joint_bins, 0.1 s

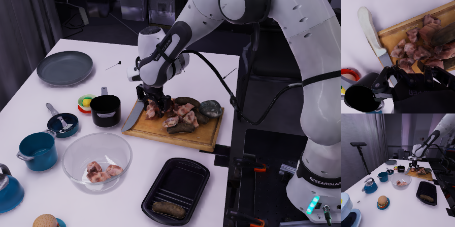R joints -37 42 6 -108 -6 149 -93, 533 -319 43, -1 1 -100, -92 40 1, 69. Camera 260 712 970, 15 -74 -66, -98 -20 0

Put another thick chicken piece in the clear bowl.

128 128 128 128 128 128 128 198
